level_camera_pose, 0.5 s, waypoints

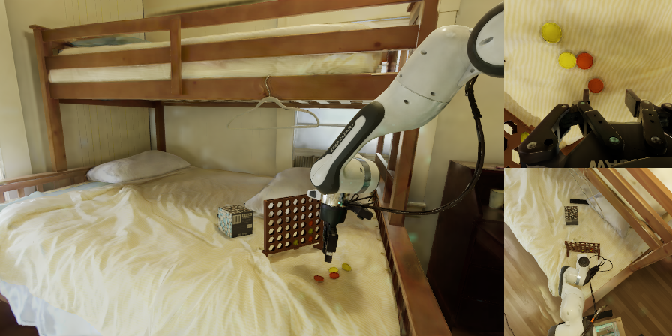R 253 429 714, -6 99 -8, -19 -9 -98, 53. Camera 628, 1 21 98, 100 -3 0
R563607428494599492481491402053

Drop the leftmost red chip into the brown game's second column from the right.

R562611431492599493482492402053
